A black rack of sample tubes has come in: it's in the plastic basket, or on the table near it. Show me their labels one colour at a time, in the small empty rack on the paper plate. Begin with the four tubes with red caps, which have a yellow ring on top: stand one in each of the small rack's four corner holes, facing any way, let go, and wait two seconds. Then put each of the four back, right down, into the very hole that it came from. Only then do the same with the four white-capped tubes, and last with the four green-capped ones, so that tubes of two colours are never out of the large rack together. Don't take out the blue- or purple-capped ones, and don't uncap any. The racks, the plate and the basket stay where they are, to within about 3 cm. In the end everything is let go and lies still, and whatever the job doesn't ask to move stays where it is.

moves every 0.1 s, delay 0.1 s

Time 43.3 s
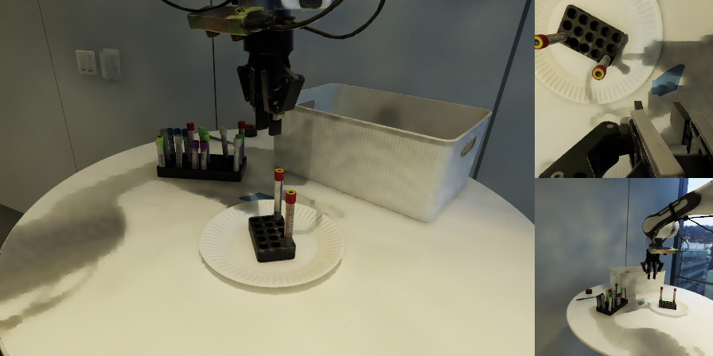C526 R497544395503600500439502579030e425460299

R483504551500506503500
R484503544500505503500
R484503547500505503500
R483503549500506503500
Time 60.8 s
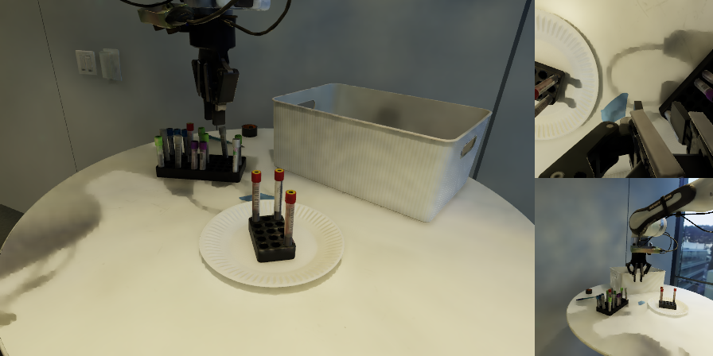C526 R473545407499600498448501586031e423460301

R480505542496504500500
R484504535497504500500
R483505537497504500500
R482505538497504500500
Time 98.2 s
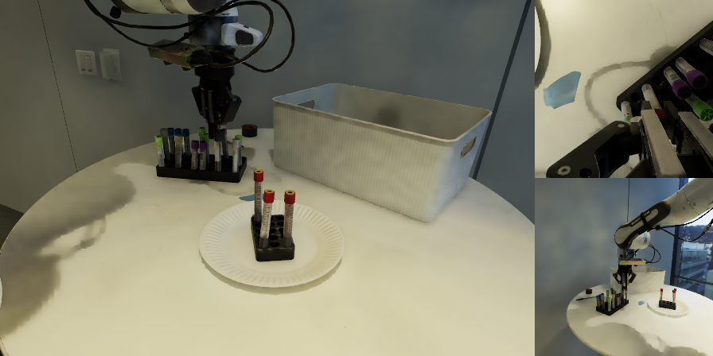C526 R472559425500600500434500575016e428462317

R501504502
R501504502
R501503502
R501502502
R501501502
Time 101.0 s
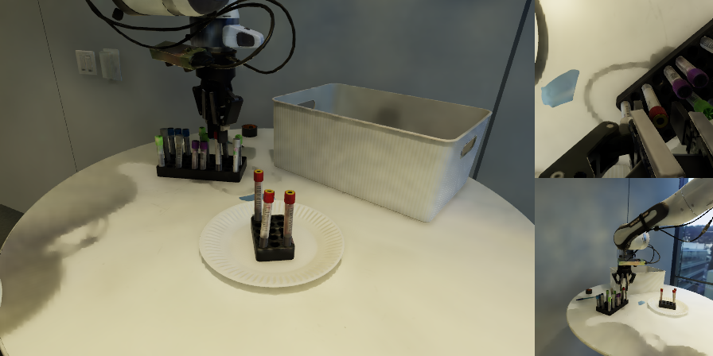C526 R473559426500600499434500575030e429463318

R503470488499501500500
R508468478
R514473465500503500500
R518477456500504500500
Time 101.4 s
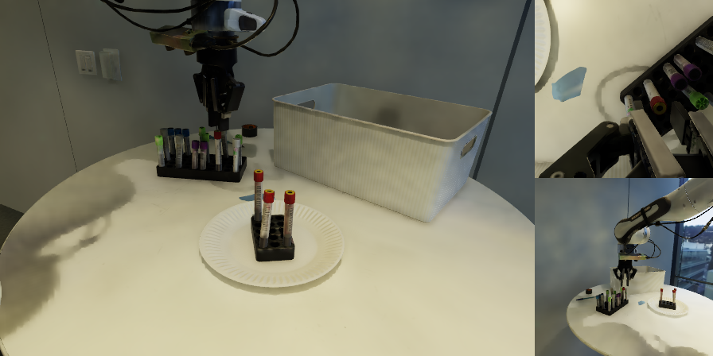C526 R474553424499600499434500575030e428462316

R520483450499504499500
R519489446499505499500
R518492445499505499500
R518494444499505498500
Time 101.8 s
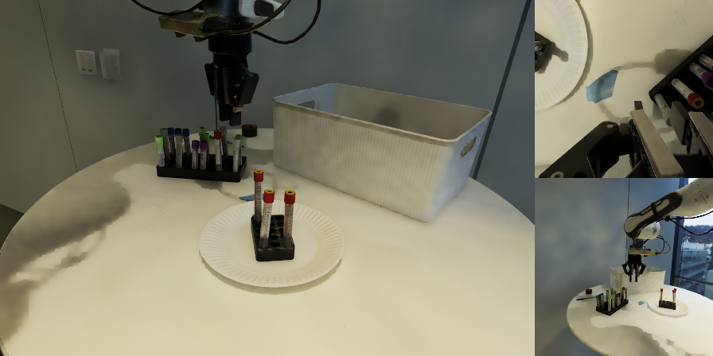C526 R481547413498600500438499579030e427461308

R513496455499503498500
R513497455499503498500
R514498454499504498500
R518499449499505498500
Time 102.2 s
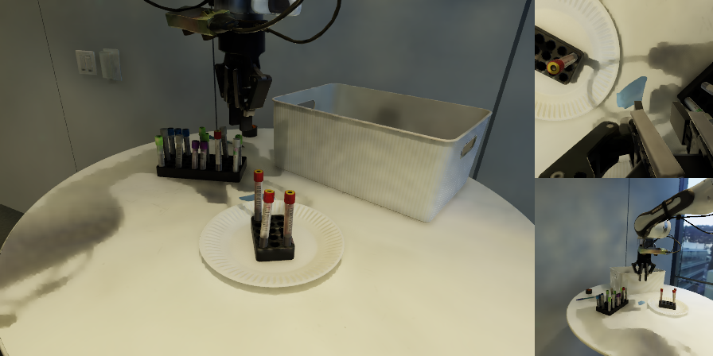C526 R486546402498600500442499582030e425460300

R514499458499504498500
R514498457500504498500
R514498455500504497500
R517499450499504497500
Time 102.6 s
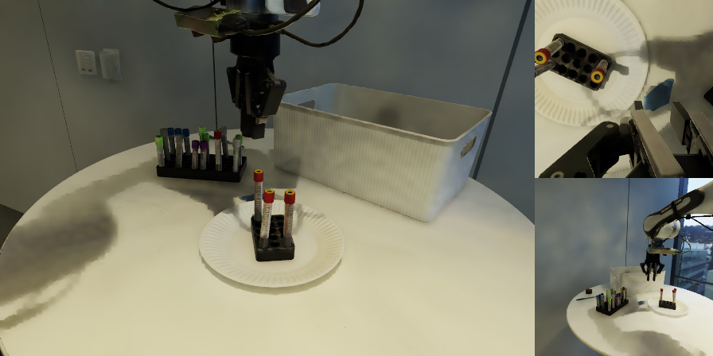C526 R492545391498600500447499584030e423460294

R513499458499503498500
R514500457499503498500
R514501456499504498500
R517502452499504498500
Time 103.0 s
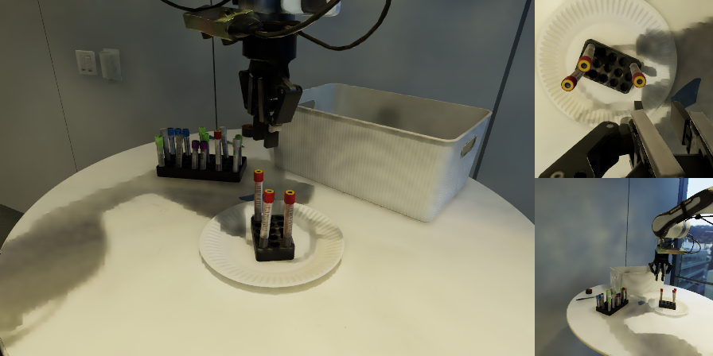C526 R498545379499600501451499587030e421460288

R513501459499503498500
R511503462499502498500
R509505466499502498500
R508507468
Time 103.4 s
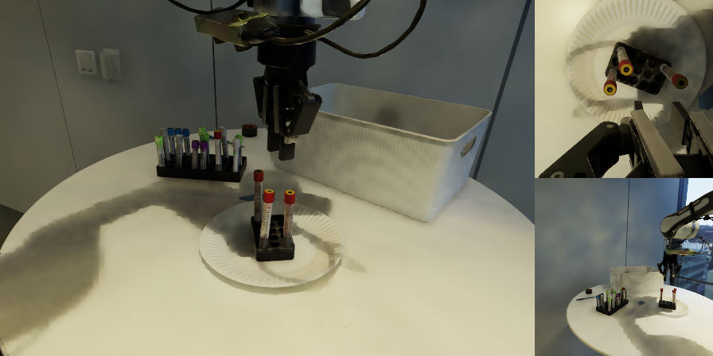C526 R502546369499600501454499589030e419461284

R508507471
R506506476499501498500
R504508483
R502509488
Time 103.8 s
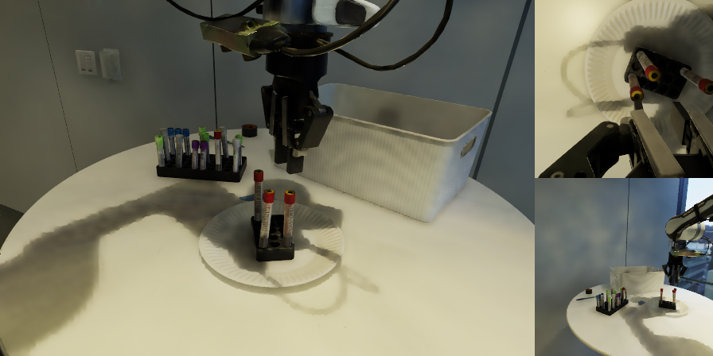C526 R504547363498600500456499590030e419461283

R502511491
R503511493500500497500
R503512493500500497500
R504511493500500497500
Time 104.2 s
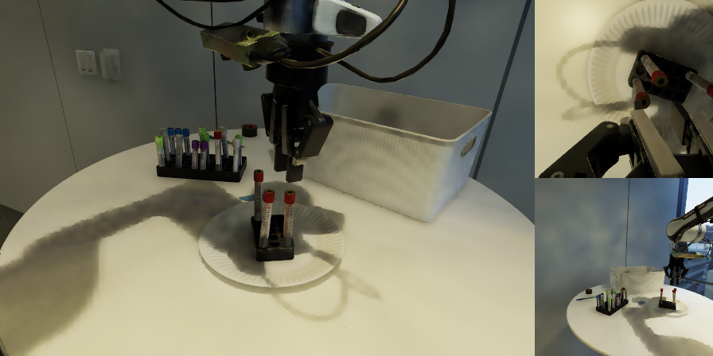C526 R504550362497600500456499590030e418461282

R504509494500500497500
R504506494500499497500
R504504495500499497500
R504503495500499497500
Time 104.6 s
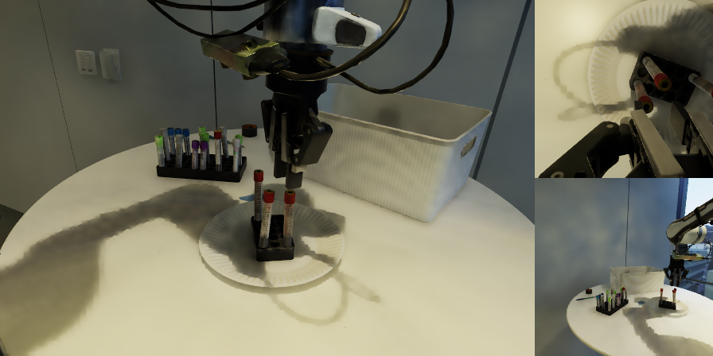C526 R504552361497600500456499590030e419461282

R504502496500500496500
R504502496500500496500
R502502496
R500501497
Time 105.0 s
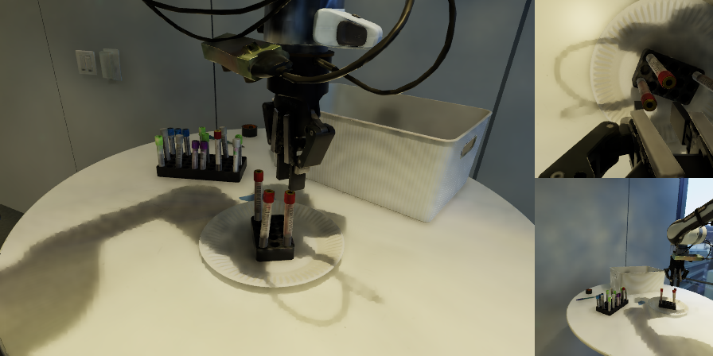C526 R505552361499600500455500589030e418461282

R499500498
hold
hold
hold
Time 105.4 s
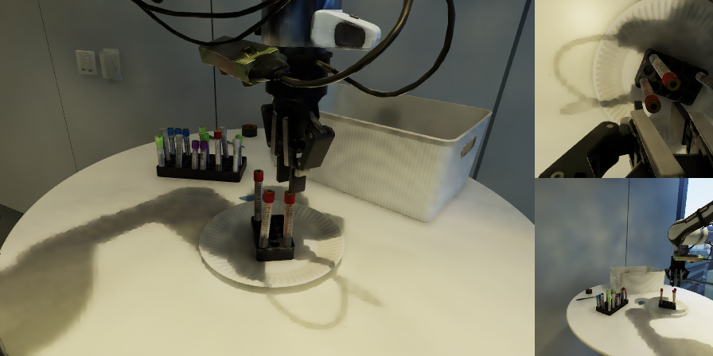C526 R505552360500600500455500589030e418462281

hold
hold
hold
R501504501
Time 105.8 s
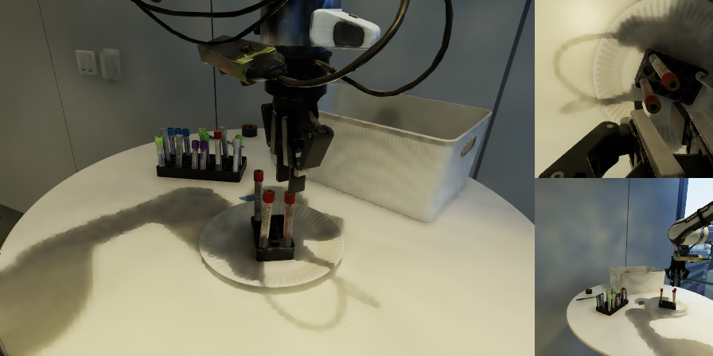C526 R505552360501600500456500590030e417462280

R501509501
R501515500
R501520500
R502521500
R503521500
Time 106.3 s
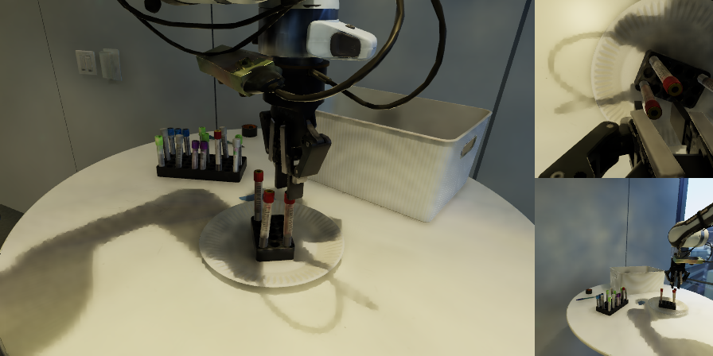C526 R504556360501600501456500590030e418462281

R503515500
R503509500
R504504501
R504502501
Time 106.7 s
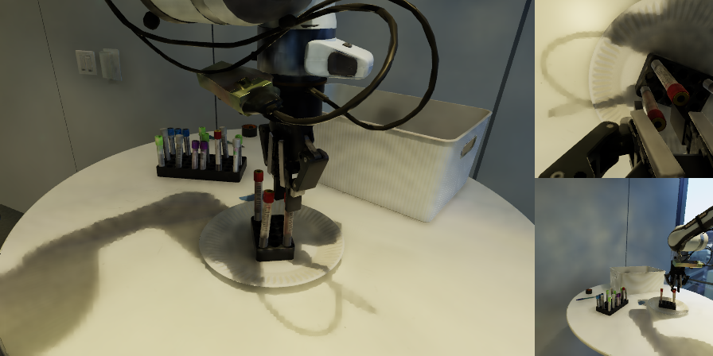C526 R504560360501600501456500590030e418461281

R504502501
R504502501
R504502500499500501470
R503501500499500501470
R503500501499500501473
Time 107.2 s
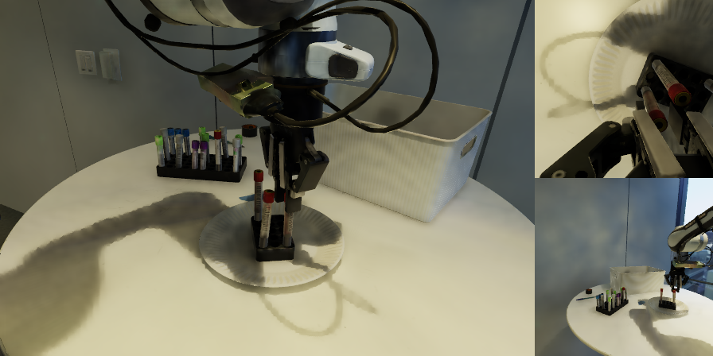C526 R505560360500600500456500590017e419461282

R503498501500499500484
R501498501500499500485
R500498501500499500485
R499498500500499501485
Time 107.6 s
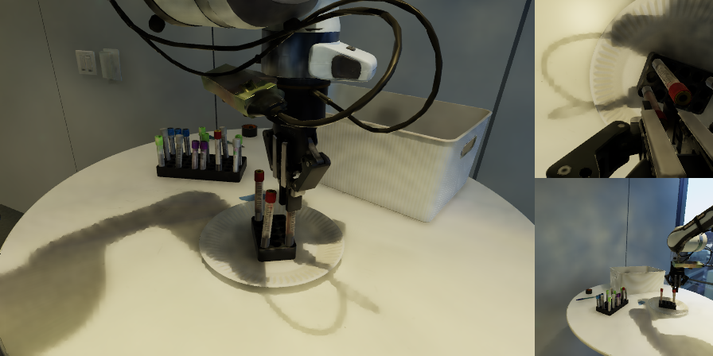C526 R506560360501600500456500590016e419461283

hold
hold
R498500500
R498500499
